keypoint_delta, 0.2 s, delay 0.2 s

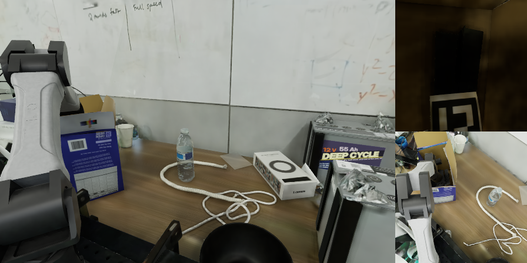R -356 369 606, 15 95 26, 83 -27 49, 71. Camera 419, -1 34 94, 100 2 0

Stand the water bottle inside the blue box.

R500498500496501498504499502
